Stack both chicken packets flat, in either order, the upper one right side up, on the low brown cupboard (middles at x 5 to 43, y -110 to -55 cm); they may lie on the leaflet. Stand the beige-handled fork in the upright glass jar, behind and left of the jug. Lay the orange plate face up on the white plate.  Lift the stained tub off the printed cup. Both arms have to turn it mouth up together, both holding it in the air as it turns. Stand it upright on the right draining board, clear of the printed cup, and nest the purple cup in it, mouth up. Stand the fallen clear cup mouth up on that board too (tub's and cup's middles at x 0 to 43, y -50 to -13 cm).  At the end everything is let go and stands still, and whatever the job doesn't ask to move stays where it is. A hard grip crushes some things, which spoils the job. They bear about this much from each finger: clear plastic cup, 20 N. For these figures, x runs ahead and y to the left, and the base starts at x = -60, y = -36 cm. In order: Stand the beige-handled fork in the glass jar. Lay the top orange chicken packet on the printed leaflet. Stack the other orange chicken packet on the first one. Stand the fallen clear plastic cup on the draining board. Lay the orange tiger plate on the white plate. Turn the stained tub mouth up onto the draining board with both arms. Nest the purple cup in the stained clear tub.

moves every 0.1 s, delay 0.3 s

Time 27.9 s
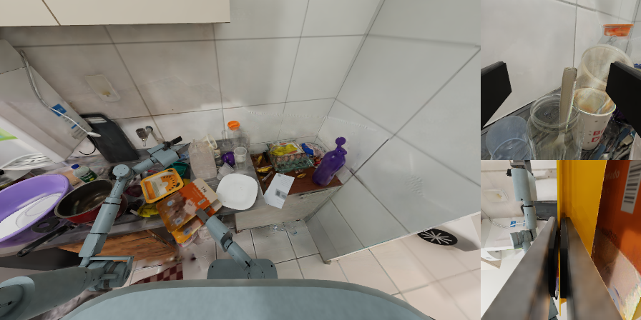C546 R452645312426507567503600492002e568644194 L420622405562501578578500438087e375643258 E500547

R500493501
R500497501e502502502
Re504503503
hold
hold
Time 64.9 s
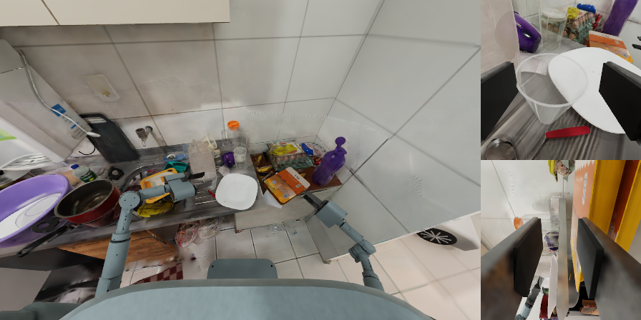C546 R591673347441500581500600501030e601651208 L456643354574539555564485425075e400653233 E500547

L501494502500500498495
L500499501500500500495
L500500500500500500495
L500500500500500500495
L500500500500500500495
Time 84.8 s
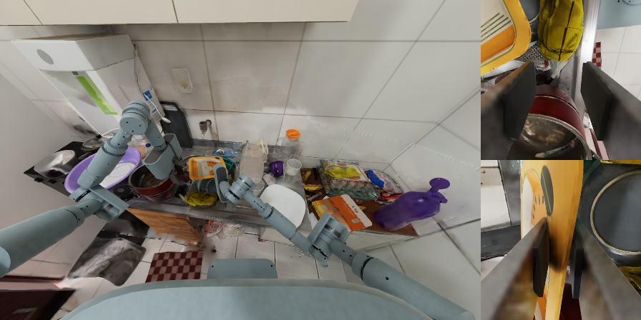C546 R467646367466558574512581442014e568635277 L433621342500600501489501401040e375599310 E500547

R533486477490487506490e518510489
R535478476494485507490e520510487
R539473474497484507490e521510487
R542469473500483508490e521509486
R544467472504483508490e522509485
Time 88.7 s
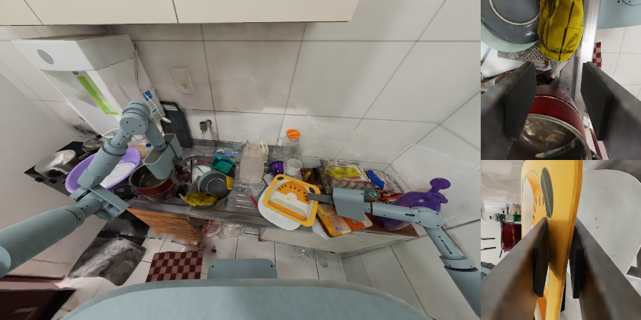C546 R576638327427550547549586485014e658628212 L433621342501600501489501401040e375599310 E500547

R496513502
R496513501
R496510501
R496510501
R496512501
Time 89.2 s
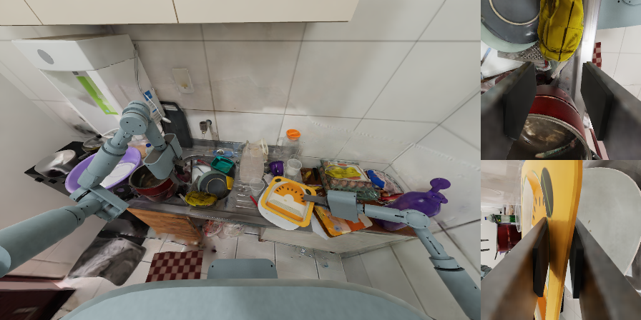C546 R574645329428550547549586485014e655630211 L433621342501600501489501401040e375599310 E500547

R496513501
R496514502
R496514502
R497513501
R498513501
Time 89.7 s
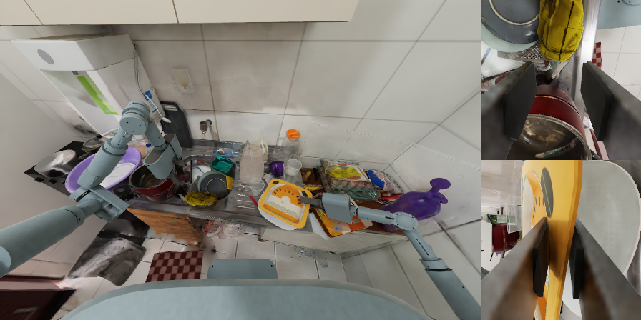C546 R572651330428550547549586485014e652633211 L433621342501600501489501401040e375599310 E500547

R498509501
R499507500
R499508499
R499505499500500500514
R500501500500500500510
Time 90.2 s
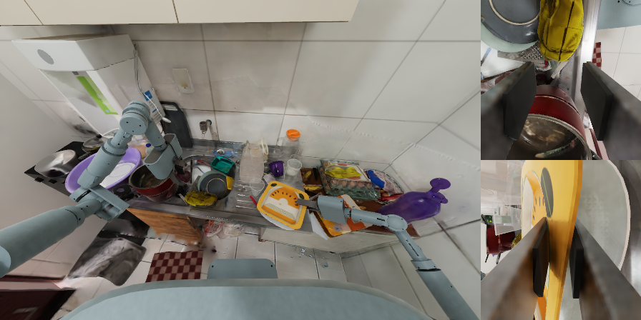C546 R571657331428550547549586485014e650634210 L433621342501600501489501401040e375599310 E500547

hold
hold
hold
hold
hold
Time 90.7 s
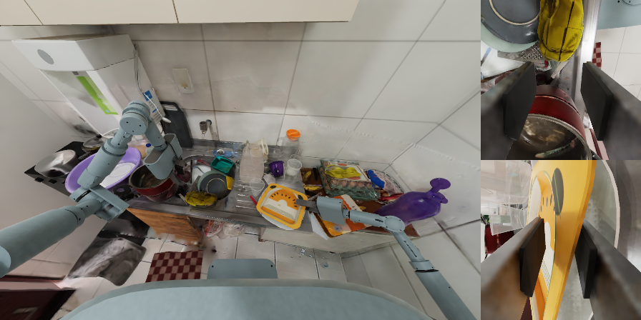C546 R571659330428550547549586485025e649634210 L433621342501600501489501401040e375599310 E500547

R498498499496500493508
R495497499491500486508
R497495501492499485506
R501495502492499485500
R506494499493500487500
R509491498496500490500
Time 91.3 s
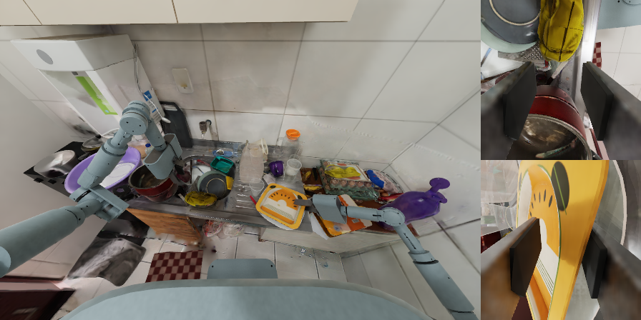C546 R570659329435563542559577476034e652634218 L433621342501600501489501401040e375599310 E500547

R506495498498500495500
R506494499498500496500
R509493495496500494500
R506494498498500496500
R505493498499500497500
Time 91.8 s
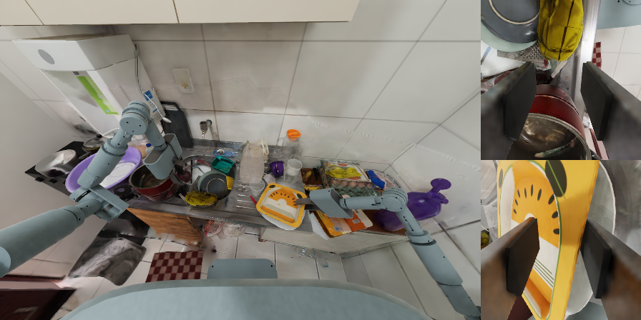C546 R572657328447577535572563470036e655633233 L433621342500600501489501401040e375599310 E500547

R507491496498500497500
R506493498
R505492498
R506489496
R504491498
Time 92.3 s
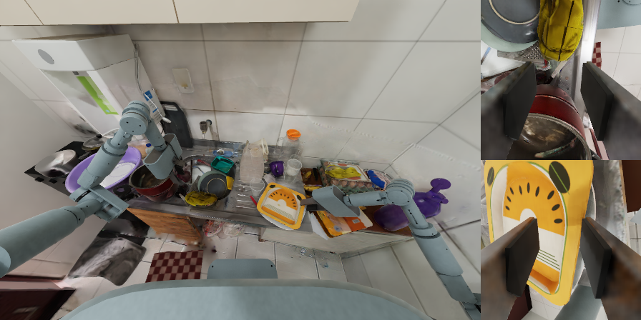C546 R576653325454583530577555466036e656631240 L433621342500600501489501401040e375599310 E500547

R504491499
R505489498
R504490498
R502495499
hold
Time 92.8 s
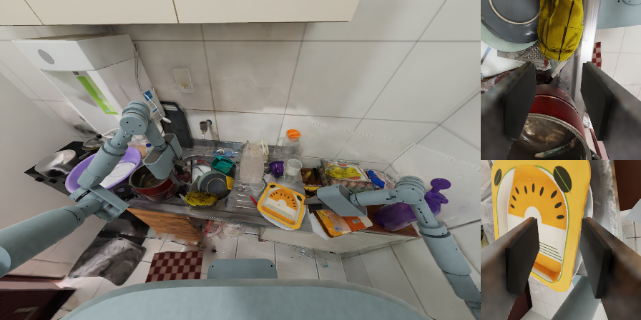C546 R578649324454583530577555466036e658630241 L433621342500600501489501401040e375599310 E500547

hold
hold
R489487522505502504500e491505511
R466454566516507514500e471515532
R452426591523510522500e457519545
R463435569517508518500e463513538
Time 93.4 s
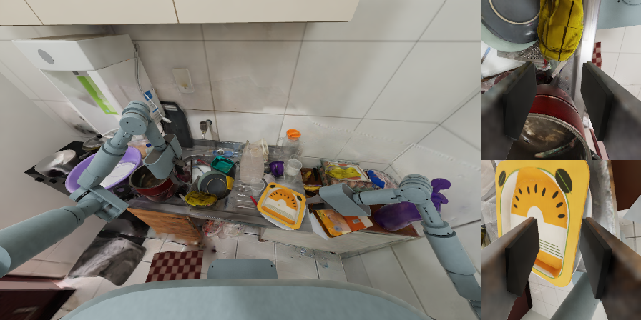C546 R579645325453582532576556467036e658629243 L433621342500600501489501401040e375599310 E500547

R485471527506503508500e483505518
R496494505
hold
hold
hold
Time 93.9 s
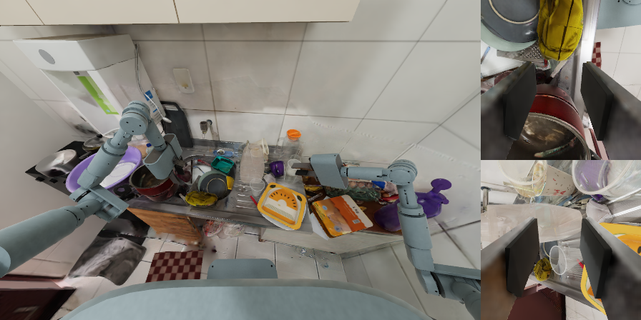C546 R563620354440558556555580476036e644635257 L433621342500600501489501401040e375599310 E500547

R496497511502501502500e493503503
R483490539507502507500e473510512
R469484567511504512500e450516522
R458485579512506514500e434516527
R451490574511505512500e430511526
R453496558508504508500e439505521
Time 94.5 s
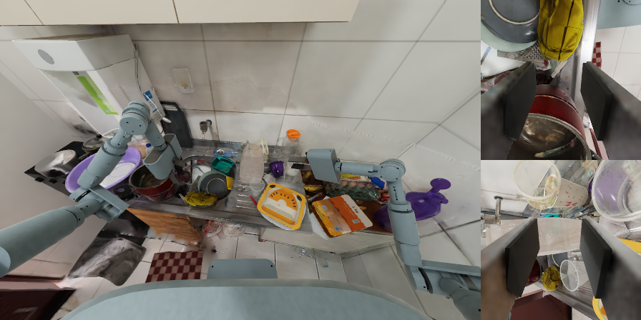C546 R559617367438549562548585481036e636638260 L433621342500600501489501401040e375599310 E500547

R467498534505503504500e460502512
R486500511e484501504
R497500501
hold
hold
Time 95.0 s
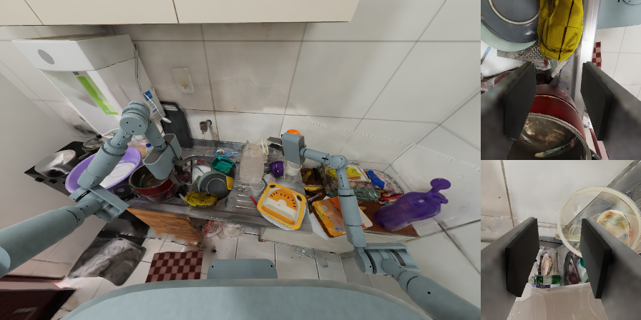C546 R539614397438528573533594492036e608642271 L432621342500600501489501401040e374599310 E500547

hold
R496502504500499501500
R493505509
R492506510499500501500
R492505509
R492505509499499502500
R494504507
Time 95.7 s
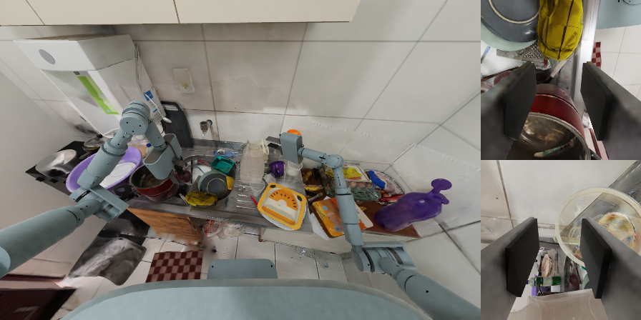C546 R538615400437528573533594492036e607642272 L433621342500600501489501401040e375599310 E500547

R493504507
R492504509
R493503507
R493503507
R492503508
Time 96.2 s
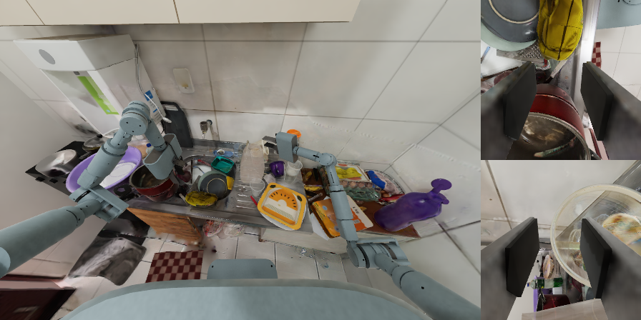C546 R534618404436527572531595491036e604641274 L433621342500600501489501401040e375599310 E500547

R494502506
R497500502500500500493
R499499500500500500493
R500500500500500500486
R500500500500500500486
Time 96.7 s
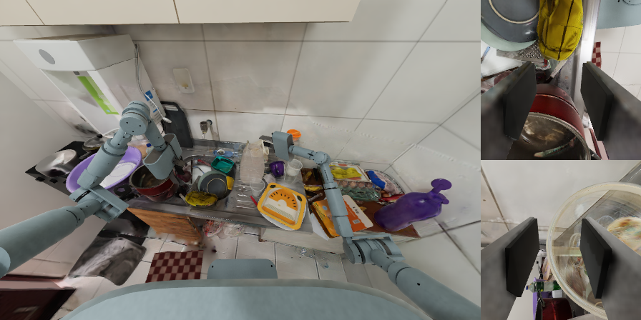C546 R531619408436527572531595491034e601640277 L433621342500600501489501401040e375599310 E500547

R500500500500500500487
R500500500500500500489
R500500500500500500492
R500500500500500500493
R500500500500500500495
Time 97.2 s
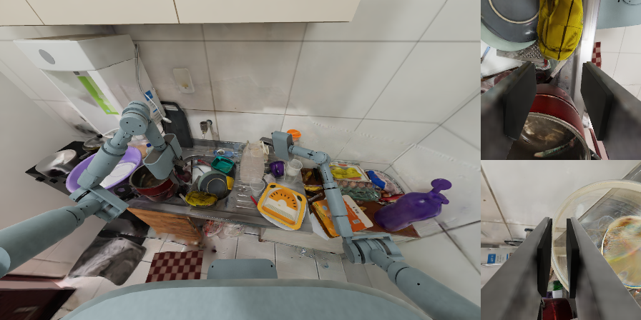C546 R531619408436527572531595491011e601640277 L433621342500600501489501401040e375599310 E500547

hold
R501494500
R502489500
R503486500
R503489500
R502489500
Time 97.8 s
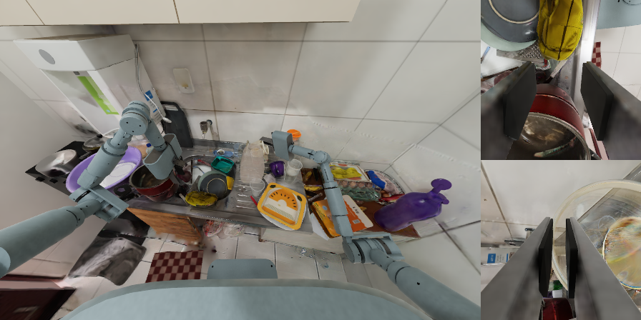C546 R531619408436528572531595491010e601639277 L433621342500600501489501401040e375599310 E500547

R503488500
R503486500
R502489500
R501495500
hold
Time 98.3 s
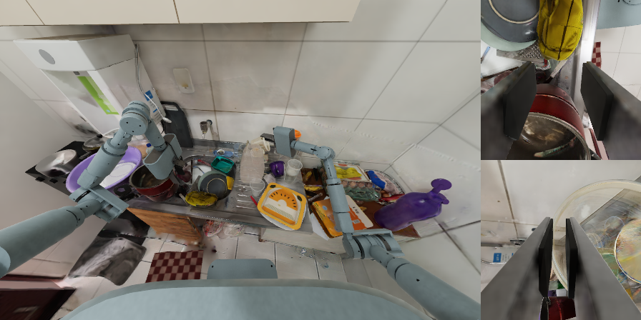C546 R531611407436527572531595491010e602638280 L433621342500600501489501401040e375599310 E500547

hold
hold
R494476495503497503491e494497505
R482416479511488508491e479488517
R477358455521479512491e464477530
R484338432529476513491e457470533
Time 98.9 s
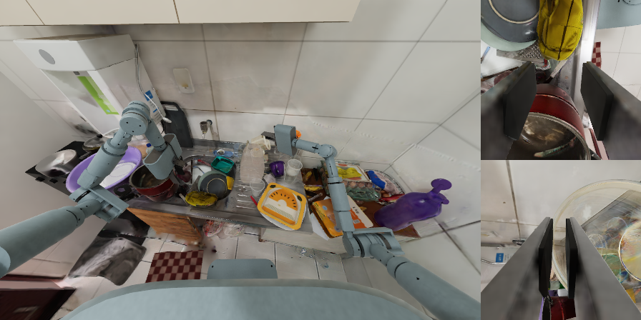C546 R532608407435526571530595492010e600636282 L433621342500600501489501401040e375599310 E500547

R498362425530480511491e461471527
R505414445521488507491e474480517
R503467478508496503491e490492506
R500494496
hold
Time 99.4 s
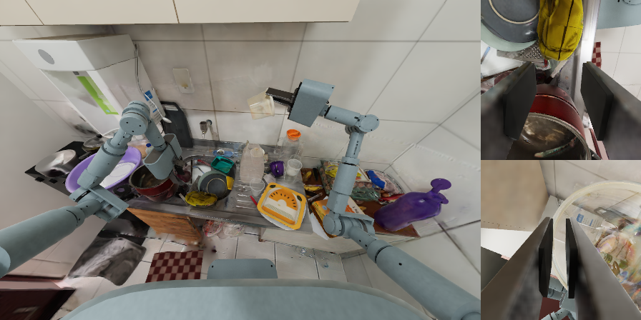C546 R525541377412487546507591540010e585625294 L433621342500600501489501401040e375599310 E500547

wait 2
R488514497499496497491e499502498
R458552484497486489491e498507492
R430596463495473482491e498514485
R421627438493463479491e498518480
R432638414491458480491e498520477
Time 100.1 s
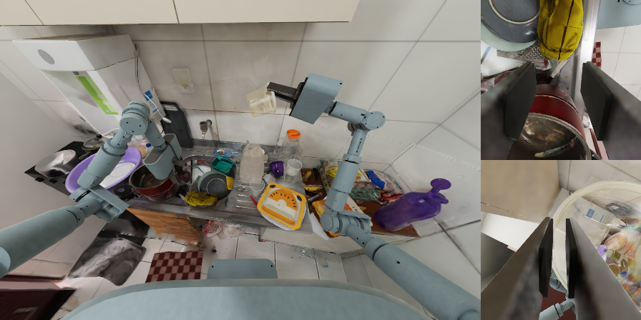C546 R524538373410485542506590544010e582624296 L433621342500600501489501401040e375599310 E500547

R454630399490456484491e498519476
R478608400490460491491e499517477
R495577419491469496491e500514481
R502544451494482498491e500508489
R501515483497494499491e500503496
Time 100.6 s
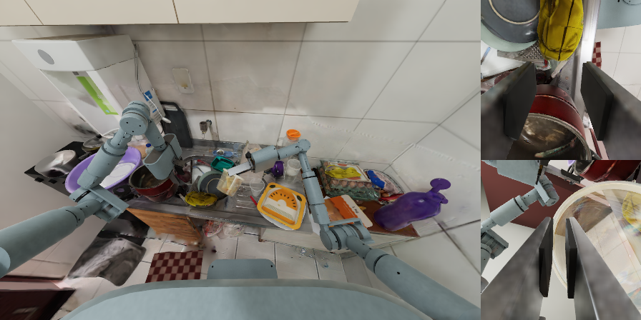C546 R488609330409521465507592538009e581633285 L433621342500600501489501401040e375599310 E500547

R500502497
hold
hold
hold
L503502500498499499500e503500501
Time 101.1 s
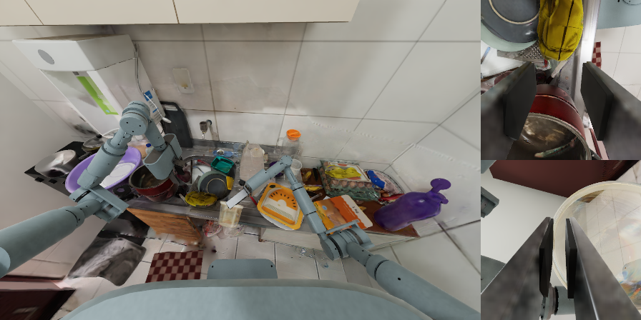C546 R488625312420520444502595532009e581637280 L433621342500600501489501401040e375599310 E500547

L511507500494497497500e509503501
L523514499488495495500e516507502
L534520497483494492500e524511502
L543522494479492489500e529514500
L550522490475490488500e532515499
L554521487473490488500e535514498
L556518484473490487500e535514497
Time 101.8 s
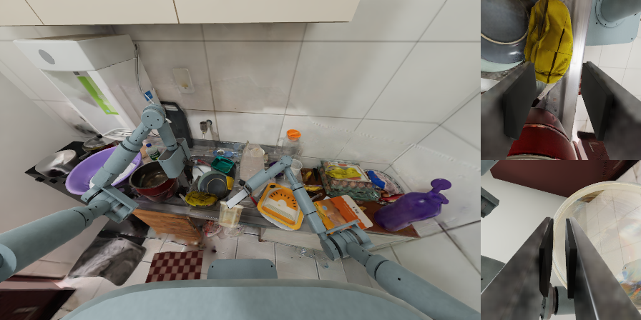C546 R488625312420520444502595532009e581637280 L444628341511597480496480402040e383602310 E500547

L554513483473491488500e534513496
L550509483474492490500e533510496
L543505485478493492500e528508496
L532502488484495494500e520506496
L519501493491497496500e511503498
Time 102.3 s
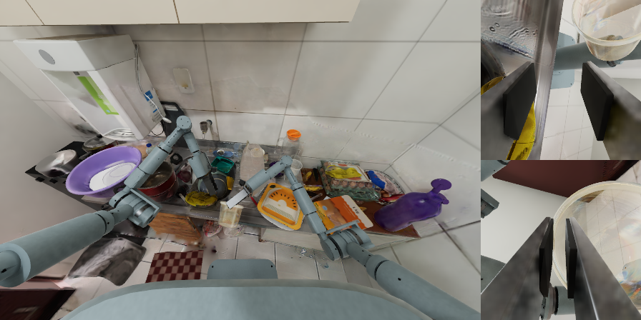C546 R488625312420520444502595532009e581637280 L470638334536574444503439421040e399609309 E500547

L507500497497499499500e504501499
hold
hold
hold
hold
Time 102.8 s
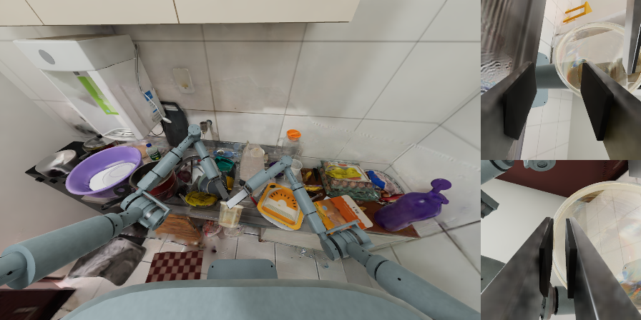C546 R488625312420520444502595532009e581637280 L485639329548555431502421439040e408612308 E500547

L504503496
L507505493
L507505491
L507505492
L506505493
L505504494e496501499
L505504494e495500500
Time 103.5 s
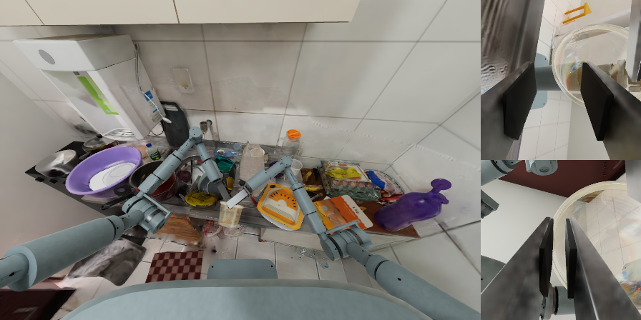C546 R488625312420520444502595532009e581637280 L487641327548554431502421439040e408614306 E500547

L503503496
L503503496
L503503496
L502503496
L502503496
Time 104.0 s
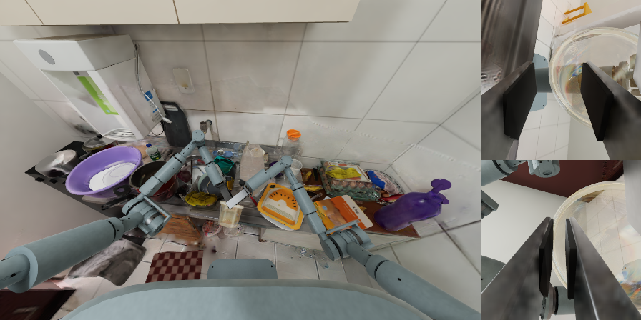C546 R488625312420520444502595532009e581637280 L490642324548554431502421439040e408615305 E500547

L502503496
L502502497e495498502
L502502498e494497503
L500502499
L501501498
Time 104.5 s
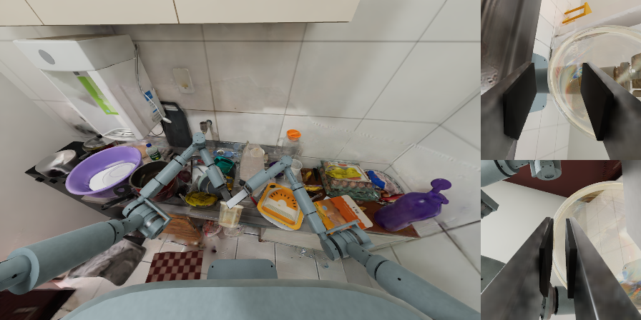C546 R488625312420520444502595532009e581637280 L492644322548554431502420439040e408617304 E500547

L501501498
L501501498
L501502498
L501502498
L501501498
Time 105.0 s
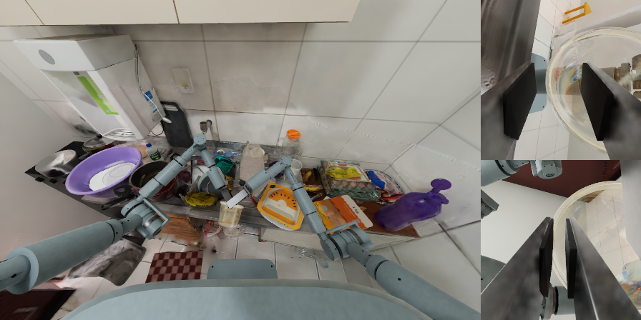C546 R488625312420520444502595532009e581637280 L492644321548554431502421439040e407617304 E500547

L501501498
L501501499e495497502
L501501499e495497503
L500502499
L501502498
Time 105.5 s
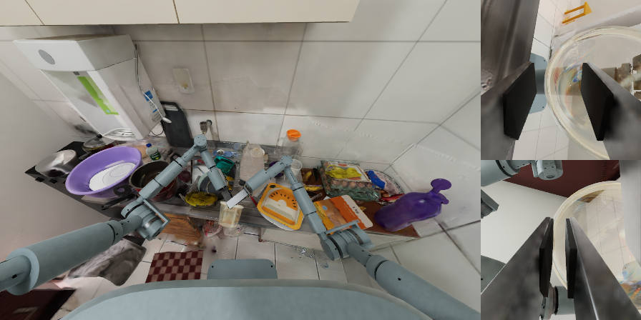C546 R488625312420520444502595532009e581637280 L493645320548554431502421439040e407618303 E500547

L501501498
L501501498
L500501499500500500495
L500500500500500500495
L500500500500500500491
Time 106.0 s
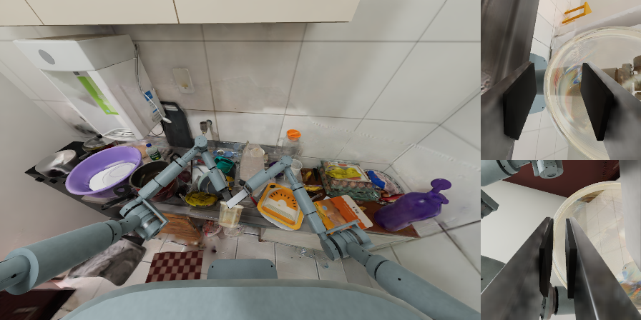C546 R488625312420520444502595532009e581637280 L494646319548554431502421439040e406617304 E500547

L500500500500500500491
L500500500500500500491
L500500500500500500491
L500500500500500500491
L500500500500500500491
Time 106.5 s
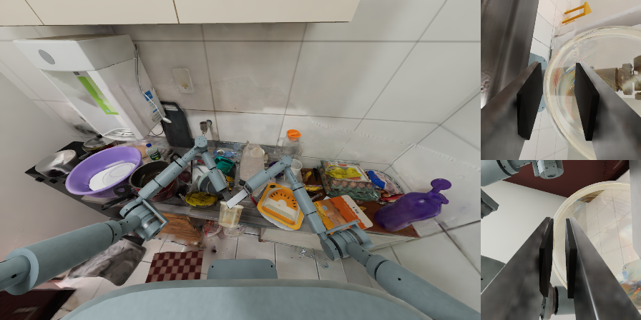C546 R488625312420520444502595532009e581637280 L494646319548554431502421439028e406618304 E500547

L500500500500500500492
L500500500500500500493
L500500500499500500493
L500500500500500500495
L500500500500500500495
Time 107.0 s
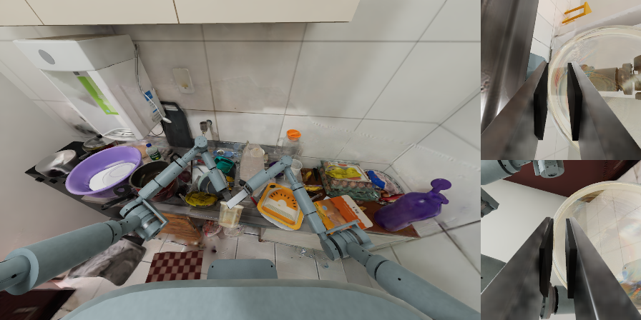C546 R489625312420520443501595532009e581637280 L494646319548554431502421439014e406618304 E500547

L500500500499500500505
hold
hold
hold
R501502503505500499491 L502500505505500499500
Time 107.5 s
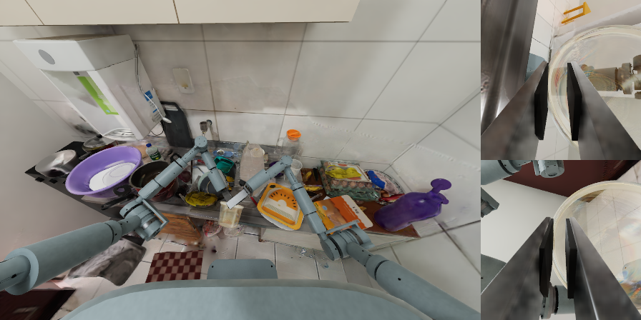C546 R488625311420520443501595532009e582637280 L494646319548553431501420439014e406618304 E500547

R502504504510500497491 L504500511510500498500
R503503504512500497491 L505499513512500497500
R503504505513500497491 L505498513512500497500
R502504504510500497491 L504499510510500497500
R502504504511500497491 L504499510510500497500
R503505505513500497491 L504499512513500497500
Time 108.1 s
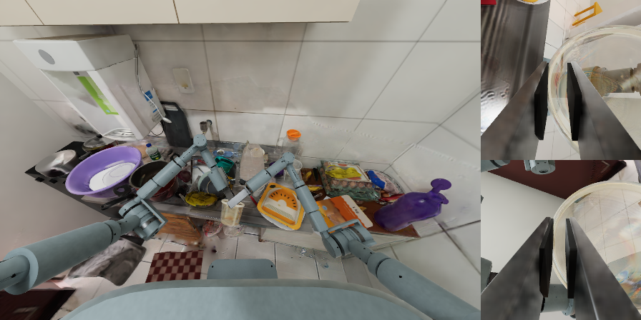C546 R489627313421531447505589545009e584636281 L495646323550561439499430428014e405617304 E500547

R503504504510499498491 L503499509510500498500
R503505504510500497491 L504499509510500497500
R503507505514500496491 L505499512513500496500
R502504503509500498491 L503499508509500498500
R503505504510500498492 L503499508509500498500
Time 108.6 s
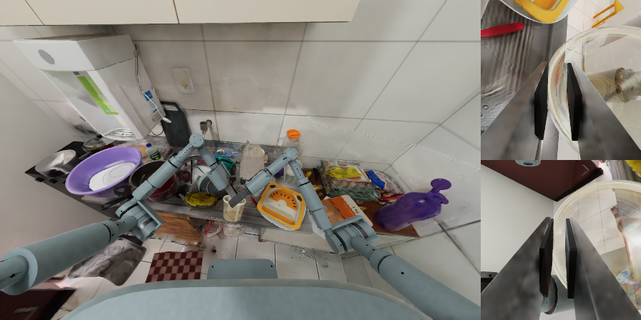C546 R490629315423546455509577563009e587635284 L497645330554570453496447415014e402618303 E500547

R504508506514500496492 L505499512514500496500
R503505503509500498492e499501498 L503499507509500497500
R502506504510500498492e498502496 L503499507509500498500
R503509506515500496492 L505499512514500497500
R504510507516499496492 L505499511515500496500
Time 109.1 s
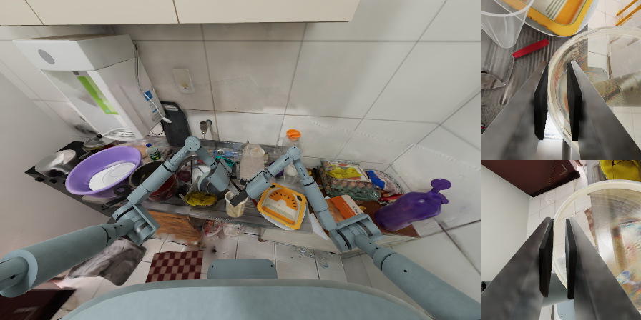C546 R492632318426559467513561578009e591635285 L500645335558575469493467406014e399620301 E500547

R504511507516499496492 L504499511516500496500
R505511507516500496492 L505499510516500496500
R505511508515500496492 L505500509515501496500
R503507504509500497492 L502501505508501498500
R502506503507500498492 L501501503507500498500
